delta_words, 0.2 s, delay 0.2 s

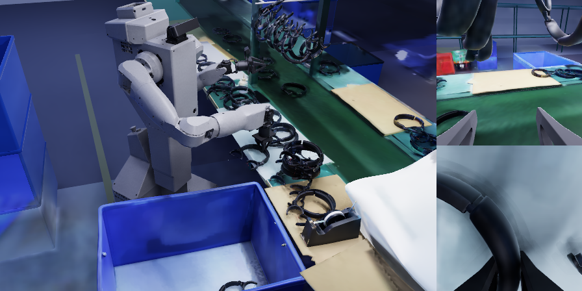R 226 1109 1585, 0 100 0, 79 -1 62, 20. L 252 841 2039, 99 -6 8, 8 0 -100, 56. Camera 1128, 0 56 83, 100 0 0

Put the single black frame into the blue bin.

R left 1 up 25 tipaway 0 close 20 L right 0 open 1
